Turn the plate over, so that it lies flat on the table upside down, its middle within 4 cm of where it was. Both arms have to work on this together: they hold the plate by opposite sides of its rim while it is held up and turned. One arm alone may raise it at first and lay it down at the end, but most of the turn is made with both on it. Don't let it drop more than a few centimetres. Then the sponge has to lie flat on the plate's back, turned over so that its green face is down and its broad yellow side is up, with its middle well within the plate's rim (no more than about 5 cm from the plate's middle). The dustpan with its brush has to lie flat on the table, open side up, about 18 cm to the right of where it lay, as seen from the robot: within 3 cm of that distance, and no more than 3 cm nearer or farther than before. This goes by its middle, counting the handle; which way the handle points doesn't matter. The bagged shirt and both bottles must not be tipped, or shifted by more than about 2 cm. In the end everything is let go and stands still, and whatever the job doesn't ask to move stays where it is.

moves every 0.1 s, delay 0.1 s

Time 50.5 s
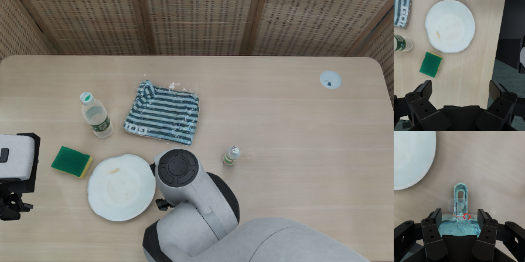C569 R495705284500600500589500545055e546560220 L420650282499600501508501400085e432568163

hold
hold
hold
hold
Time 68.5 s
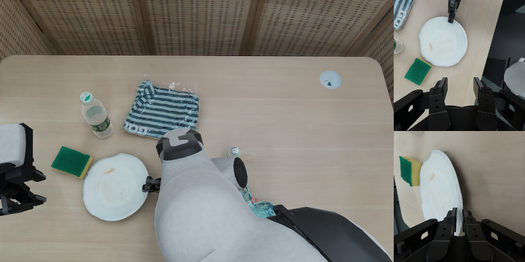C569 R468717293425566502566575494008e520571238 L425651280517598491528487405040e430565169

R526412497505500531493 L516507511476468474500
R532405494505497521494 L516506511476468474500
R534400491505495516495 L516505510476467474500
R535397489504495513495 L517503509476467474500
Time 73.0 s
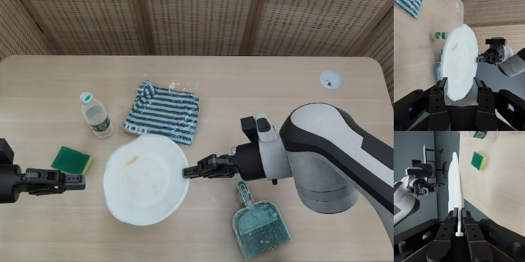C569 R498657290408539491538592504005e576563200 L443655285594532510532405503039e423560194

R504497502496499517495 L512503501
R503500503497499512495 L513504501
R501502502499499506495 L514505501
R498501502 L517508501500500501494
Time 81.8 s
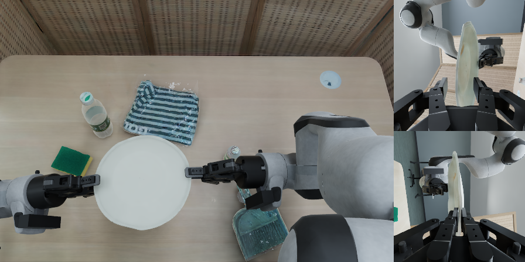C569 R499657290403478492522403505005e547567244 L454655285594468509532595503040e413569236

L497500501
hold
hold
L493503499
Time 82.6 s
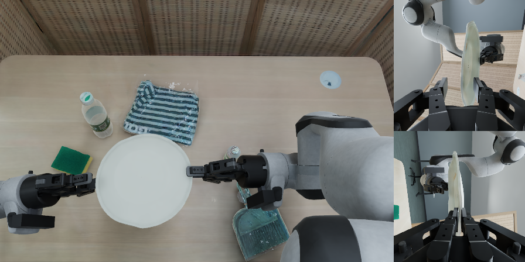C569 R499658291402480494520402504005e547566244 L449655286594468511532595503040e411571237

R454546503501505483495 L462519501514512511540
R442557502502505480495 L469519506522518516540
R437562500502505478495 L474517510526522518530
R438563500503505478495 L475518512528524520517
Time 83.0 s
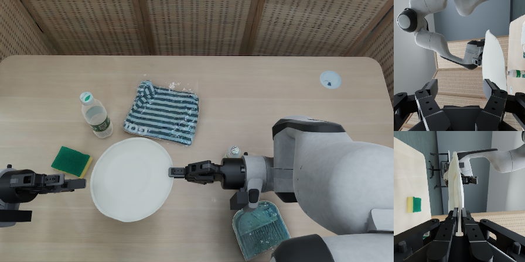C569 R487672294400498500502400504005e543566242 L436660287597477500523597511075e408574241

R442563500503505479495 L475521513528524521500
R455557500503503483495 L475523513528524522500
R468555501503502487495 L474524513528524521500
R482553504503500492495 L474524513528524521500
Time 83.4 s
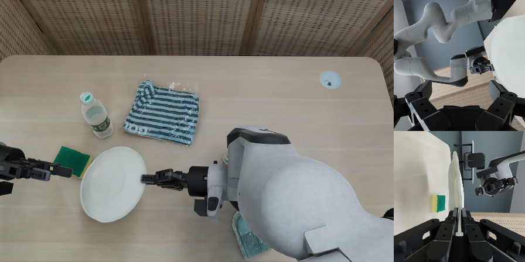C569 R469688293402518507482402505005e534567240 L428663291597501477507594533085e408575244

R491552508503499495495 L473525513528524521500
R495546509503498493514e468525527 L476528514528524521500
R496538508502498491510e478517518 L478530515528524521500
R496532508502498488524 L482533515528524521500
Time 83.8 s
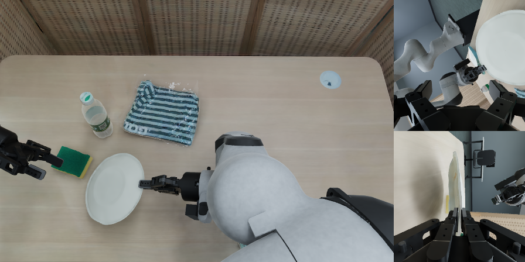C569 R467700292404526508474404505010e526571244 L420671295587529461497583556085e411576245

R495527508502498486513 L484533515529524521500
R495525507502498485522 L486532514529524521500
R493524505501498484510 L487529513529524521500
R492525504500498485515 L488527512529524521500
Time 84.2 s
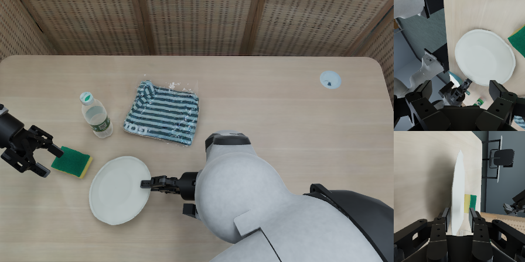C569 R469709293409541508460409504034e523572244 L415683302569558455495565576085e415575245

R491526503500498487507 L489527509529524521500
R499520503500499491506 L489527507528524520500
R508516503500499495500 L489526506528524520500
R516512503 L489526506528524520500
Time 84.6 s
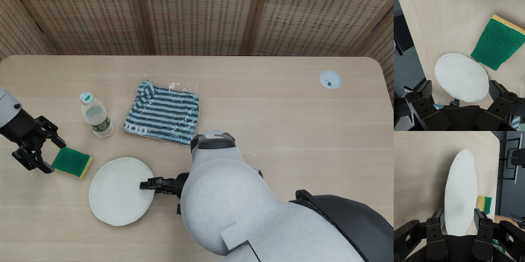C569 R469714293415552507448415505045e522572242 L411694308544581462501542591085e419572242

R522510502 L489525507528524520500
R523501501500498500515 L491523506527524519500
R521491499501497500515 L492521506526524519500
R518479498501496501514 L494516504522522516500
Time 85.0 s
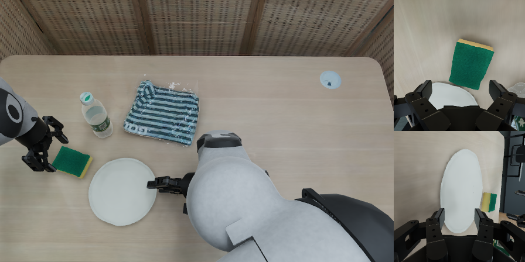C569 R475715294416554508446416507052e523572243 L406705314519596480513518597085e423569238

R515469497501496502500 L496511503519519514500
R512468497501497502500 L498505501514516510500
R510472497501498502500 L500500501511513507500
R506481496 L501495499508510504500
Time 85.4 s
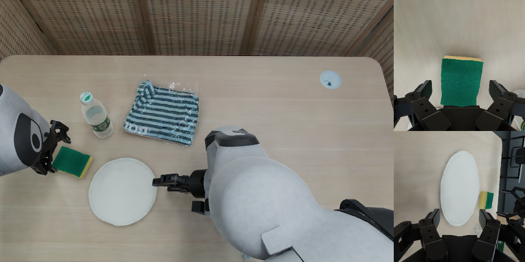C569 R479709294416554508446416506060e529568240 L404712316503600494525505597085e424569237

R504490496 L502492499505508503500
R503496496500497500500 L503491498504507502500
R502499497500497500500 L503490498503507502500
R502500498500497500500 L504490498503506501500
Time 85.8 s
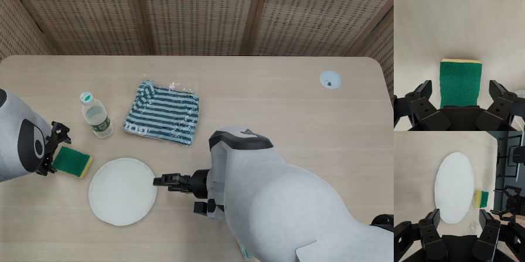C569 R480706293416553508447415506060e534566237 L403712316501600497528502596085e425569237

R502500499500497500500 L504490498503506501500
L504491497503505501500
L503493497502503501500
R498498501 L502496497
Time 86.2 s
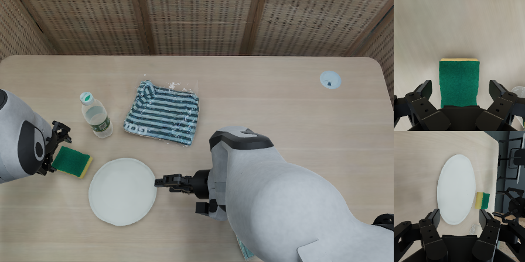C569 R481706293416554507447416505060e534566237 L404711316500600499532501595085e425568236

R497498501
R497498501
R497499501 L498502501
R498500501 L498502502
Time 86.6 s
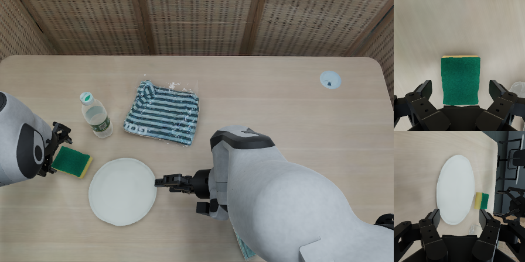C569 R481706293415553506447415505060e535566237 L405709315500600500533500594085e425567233

R499500501 L498502502
R499501501 L498502502
L498502502
L499502502
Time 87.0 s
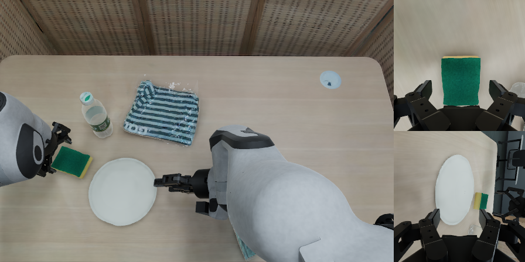C569 R480705293415553506447415504060e535566237 L404709315500600500533500594085e425567234

L499502502
L500502502
L500502502
L499502502
L499502502
L499502502
L499511502
L499520502
L499529501
L500536501
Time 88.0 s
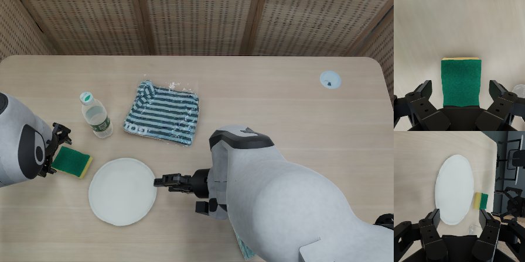C569 R480705293415553506447415504060e535566237 L404712315499600500533500594085e425568236

L502534502
L503530503
L504519504
L503510504501499497500
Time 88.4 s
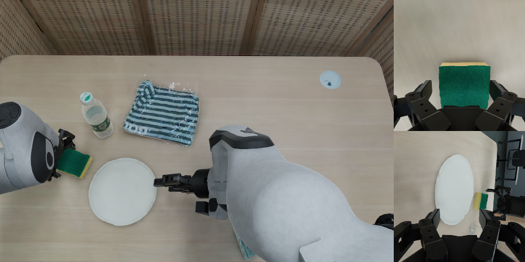C569 R480705293415553506447415504060e534566237 L403722314497600499533502594085e426572243

L503501504501499497460
L502495503501499497460
L503494503501499497460
L503495501501499497460
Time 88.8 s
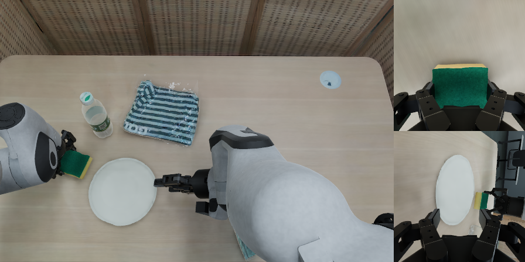C569 R480706293415553506447415505060e534566238 L403723315497600499533502594063e426573245

L503495500501499497460
L503496499501499497460
L503496499501499497460
L503496499501499497490
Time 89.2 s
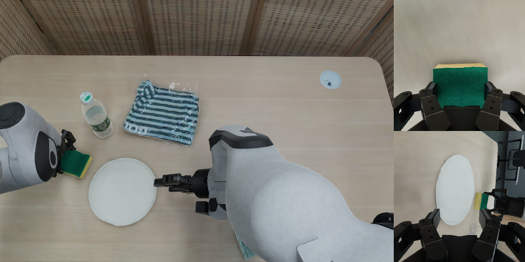C569 R480706293415553506447415504060e534566238 L403723316497600499533501595059e426573245

L503496499501499497490
L503496499
L502495499
L502495499
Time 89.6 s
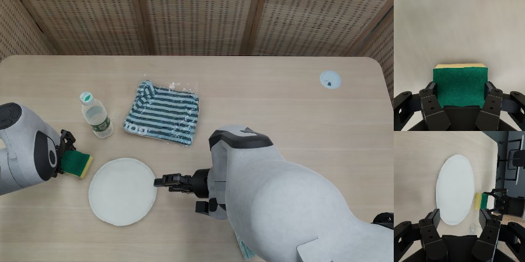C569 R480706293415553506447415504060e534566238 L404723316499600500532500595059e425573245

L502496498
L501497498
L501499496
L501500496
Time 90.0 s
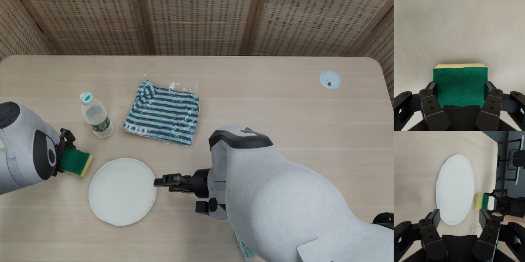C569 R480706293415553506447415504060e534566238 L404722316500600501532499595059e425573244

L500500496
L500500497
hold
hold
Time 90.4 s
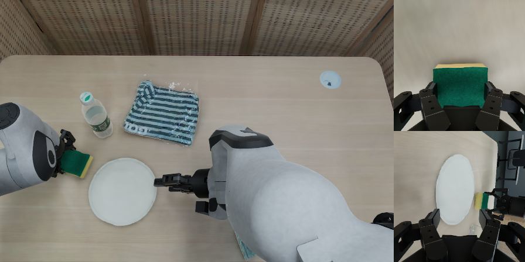C569 R480706293415553506447415505060e534566238 L404722315500600500532500595059e425573244

hold
hold
R499497501504498501525 L499491501
R499494501507497503525 L499482500
R497488503516494506523 L506462498498499495490
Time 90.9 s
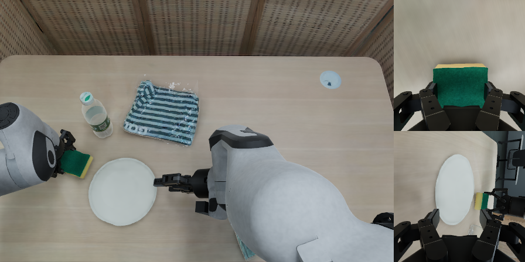C569 R480705293415552506448415504068e534566238 L404721315500600500532500595059e425572242

R497482504523491508510 L513444495497497489490
R497477505529489511500 L526444491495493478490
R498474505533488513500 L536451488494489470490
R499472505535488514500 L541465486493488465490
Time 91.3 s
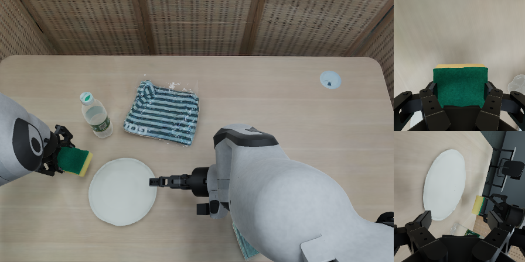C569 R477700294410543508456413479085e535566238 L410708312516599496527500596059e424567233

R500472504536488514500 L542477486491487464490
R500473503536487513500 L542485487490487464490
R499474502536487513500 L542488489489487464490
R498474502536486513500 L542489490489487464490
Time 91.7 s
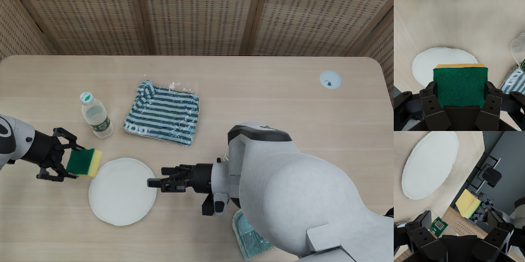C569 R475691297404525509474422444085e535567240 L426697306555583493513500599059e422564227

R498474502536485512500 L541491491489487463490
R498476503535484511500 L540495490488487463490
R499477503534484510500 L539498488487487463490
R499480502530486509500 L539501486486487464490
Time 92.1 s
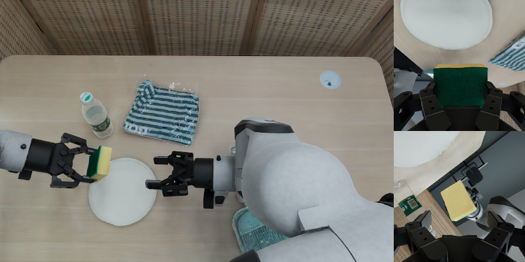C569 R473683298400509503492445417085e534569244 L441688302585552497500505600059e419566230

R500483501526487508500 L539501485486488464490
R502488499520490506500 L535502486488489468490
R503492498515491504500e502504508 L531504487489491471490
R505496497510494502500e504502506 L522507490490494479490
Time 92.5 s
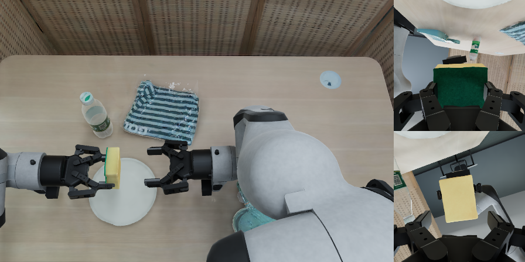C569 R471678299400501495505467406085e532571248 L453683297598516505492516598059e415570237

R505497496506495501500 L515509493491496485490
R505498495504496500500 L507511497493498492490
R504498494503496500500 L502512499495499496490
R504498494502496500500 L500513499495500498490
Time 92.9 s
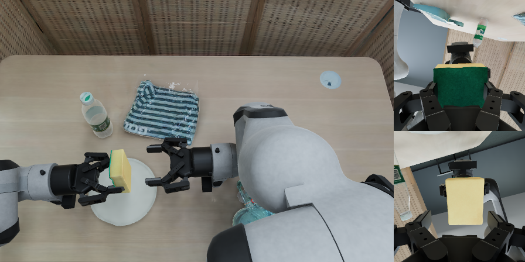C569 R471677300400500493507472404085e532572249 L458681295600501510490522597059e413573242

R504498494502496500500 L499513499495500499490
R504498497502498500500 L499514498495501499490
R503499498 L500514498495501500490
R501499499 L500513498496501500490
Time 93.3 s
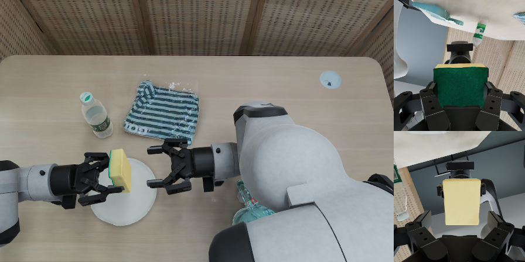C569 R472677299400500491509474404085e532572249 L458681295599500511490523597059e413573242

R500498499 L500511500497501500490
R499498499 L499507501
L499504503
L498501503
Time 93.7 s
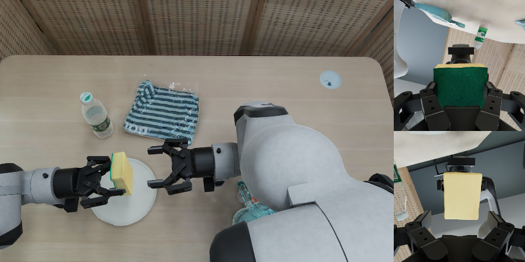C569 R472677298400500490510474404085e532572249 L459684294599499510490526596059e412575245

L499499502
hold
hold
L500500498
